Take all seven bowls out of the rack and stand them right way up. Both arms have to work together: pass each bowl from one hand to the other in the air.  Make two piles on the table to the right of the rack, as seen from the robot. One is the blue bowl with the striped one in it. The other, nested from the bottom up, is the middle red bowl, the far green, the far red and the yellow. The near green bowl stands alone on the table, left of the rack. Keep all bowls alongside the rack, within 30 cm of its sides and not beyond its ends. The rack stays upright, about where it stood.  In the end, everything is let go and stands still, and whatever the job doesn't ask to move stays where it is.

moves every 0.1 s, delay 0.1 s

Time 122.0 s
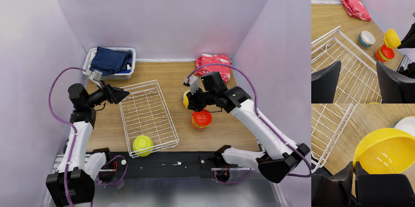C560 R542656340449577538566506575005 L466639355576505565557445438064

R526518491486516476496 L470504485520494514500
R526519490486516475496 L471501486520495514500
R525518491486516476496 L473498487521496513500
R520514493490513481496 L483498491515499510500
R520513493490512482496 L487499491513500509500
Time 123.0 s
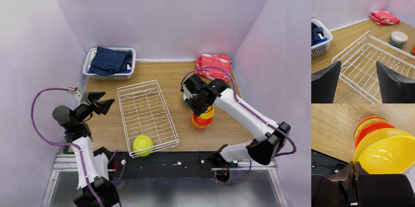C560 R554667334498597522582489556005 L446639347563494577577492436064

R510506498495506490496 L492498494505499503500
R509505498496505492496 L495499495503500501500
R509506498496505491496 L498500497
R509507497495505491496
R508508497495504491496 L500502500497501497500
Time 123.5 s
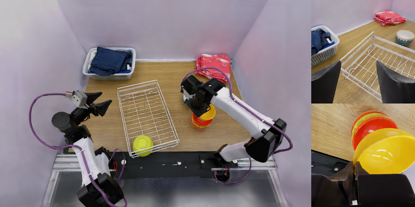C560 R555669334504598520584486552005 L444638346563490577578502437064

R508506497495503492496 L500503500496501497500
R507504498496502493496 L499504500496501496500
R507502497497502494496 L499504500496501496500
R507502498497502494496 L499503500497500497500
R506502498497502495496 L499502501
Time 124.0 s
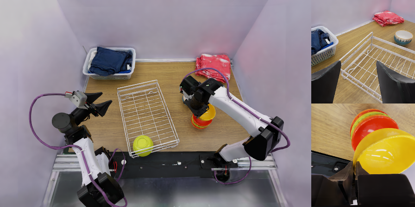C560 R555670334507598518585484551005 L444638345563490577577500436064

R506502498497501495496
R504500499498501497496
R502499500
hold
hold
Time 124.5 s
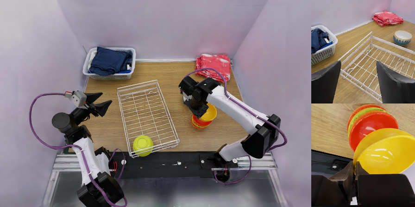C560 R557670333512598515585482550005 L444638345563490577577499436064

hold
hold
hold
hold
hold
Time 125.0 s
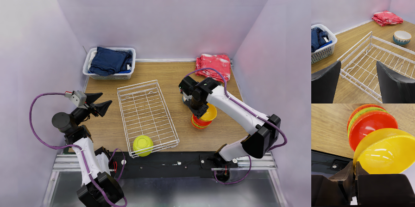C560 R557670333512598515585482550005 L444639345563491577577498436064

hold
R496510506503500502496
R493518510504500504496
R492522511504500504496
R495524507503500502496
R497522504
R500521500500499501496
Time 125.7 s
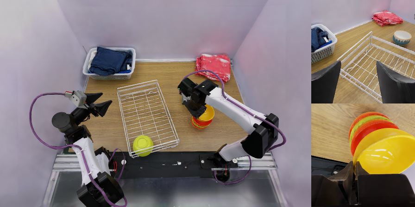C560 R555674335510598517585482550005 L444639345563491577577498436064

R501519499
R501514500
R502512498499499500496
R503511496
R504512495498499499496
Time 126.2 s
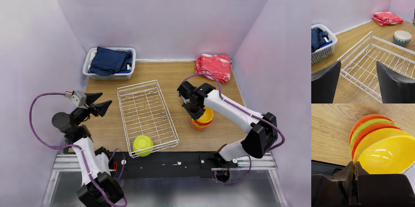C560 R556680334511598517585482550005 L444639345563491577577498436064

R505512494498500498496
R503509495
R503508496
R503507497
R503506498
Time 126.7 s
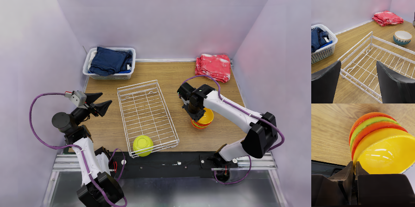C560 R557682333512598515585482550005 L444639345563491577577498437064

R502506498
R502505498
R502505498
R502502499
hold
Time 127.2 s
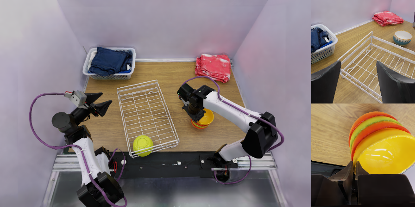C560 R557683333513598515585482550005 L444639345563491577577498437064

hold
hold
R500500499500499501540
R500500499500499501540
R500500499500499501540
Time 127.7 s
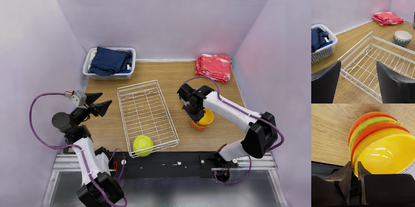C560 R557683333513598515585481550010 L444639345563491577577498437064

R498498501500499501533
R498497501500500501529
R498497501500500501518
R498497501
R498497501
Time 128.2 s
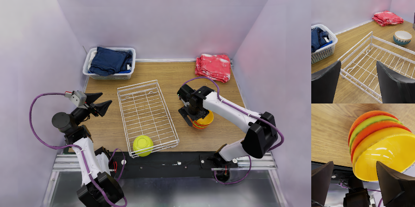C560 R558684332513598514584481550075 L444639345563491577577498437064

R498497501
R498497501
R490484496500499502500
R482473491
R472469485500499503500
R465474478498500504500
R465483474496501503500
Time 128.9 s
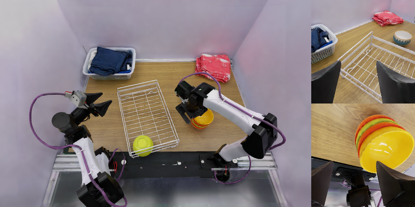C560 R552676333509598519584483552075 L444639345563491577577498437064

R476492478495503500500
R474497480495503500500
R470499480495503500500
R462497479495502501500
R469498483496502501500
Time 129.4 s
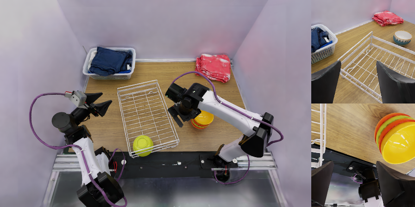C560 R539669326503598518583488554075 L444639345563491577577498437064

R468500483496503501500
R467501482496503501500
R459500479497502502500
R467502483497502501500
R468503483497502501500
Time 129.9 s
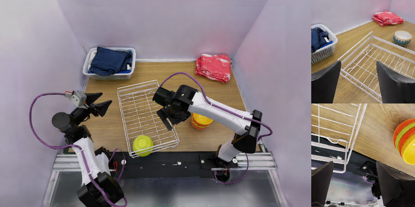C560 R526666321498598517583492555075 L444639345563491577577498437064

R467503483497503501500
R459503480497502502500
R467505482497501501500
R467507483497502500500
R466508483497502500500
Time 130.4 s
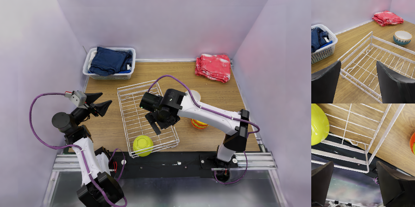C560 R511664315492598517583497556075 L444639345563491577577498437064

R458507481497501501500
R468510482497501500500
R469513482497501499500
R471514483497502498500
R466514484497501499500
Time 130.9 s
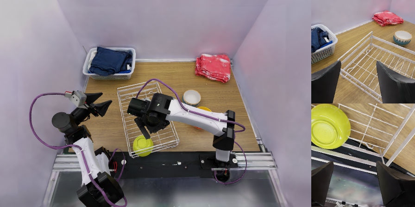C560 R498664310488598516582501557075 L444639345563491577577498437064

R475515486497501498500
R482518487497501497500
R486517489497502497500
R485517489498501497500
R485518489498501497500
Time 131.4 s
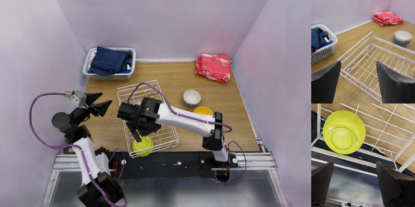C560 R489666307487598514582503557075 L444639345563491577577498437064

R488518490498501496500
R491517492498501496500
R492516493498501496500
R493517493498501496500
R493518492498500496500
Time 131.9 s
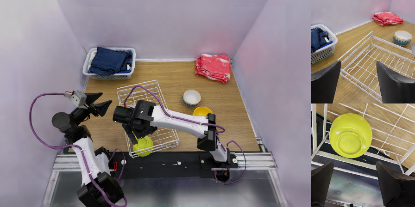C560 R486669305488598514582502557075 L444639345563491577577498437064

R495517492498500496500
R496514493498500497500
R497512494498501498500
R497511495
R497511495
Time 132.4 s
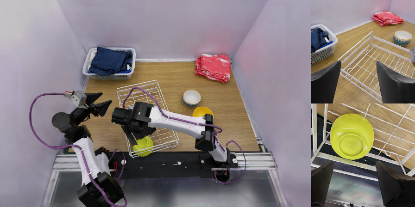C560 R485671304489599513582502557075 L444639345563491577577498437064

R497511495
R497511495
R498510496
R499508498
R500505500
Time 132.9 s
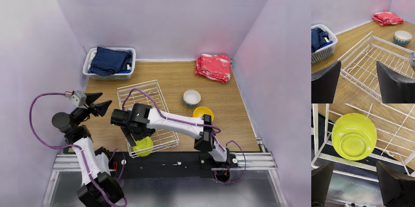C560 R484672303490599512583502556075 L444639345563491577577498437064

R501502501
hold
hold
hold
R501498501
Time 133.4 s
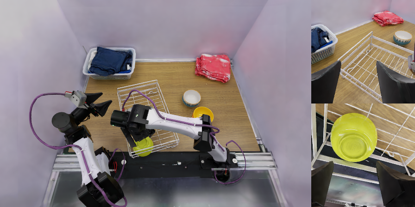C560 R484674303491599512583501556075 L444639345563491577577498437064

R501498501
R494505502500500502500
R488512503500500504500
R486514504500500505500
R489515503500500503500
R492513503
R495512503
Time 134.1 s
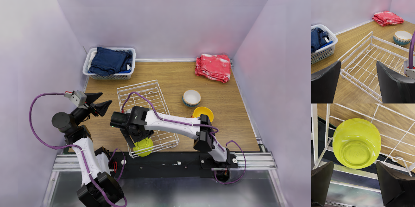C560 R482679303489599511583503556075 L444639345563491577577498437064

R498512502500500500500
R498507502
R499504502500500501500
R502506502499500499500
R504506501
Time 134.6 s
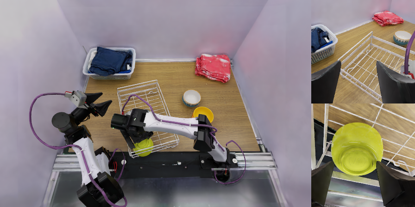C560 R482683303490599511583502556075 L444639345563491577577498437064

R503503501499500499500
R502502501
R502502501
R502502501
R502502501
R502502501
R502502501
R502501500
R502502500
R502502500500500499472 L500500500500500500492
R502502500500500499472 L500500500500500500492
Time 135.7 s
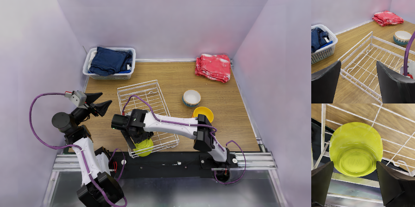C560 R482684303491599511583501556075 L444639345563491577577498437064

R501502500500500499479 L500500500500500500494
R501502501500500499489
R501502500500500499489
R501502500500500499489
R501502500
R501502501
R502496505
R502489508500500500490
R503479516500500502490
R503469525501500505490
R505456526503499509490
